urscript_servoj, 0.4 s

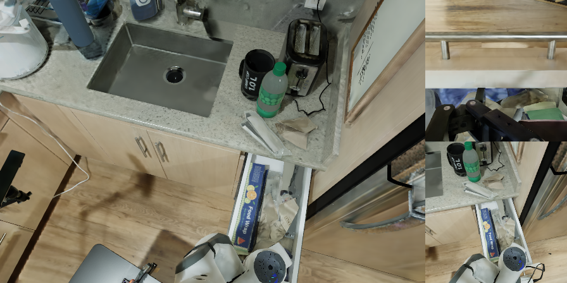R joints -21 11 -10 -153 4 163 -48, 356 -218 -61, 0 0 -100, -21 98 0, 88. Camera 274 -125 942, 39 20 -90, 46 -89 0
servoj([-0.3613, 0.1849, -0.1758, -2.6622, 0.0784, 2.8455, -0.8355])
rq_move(0)

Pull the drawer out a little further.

servoj([-0.3566, 0.1949, -0.1763, -2.6496, 0.0709, 2.8380, -0.8209])
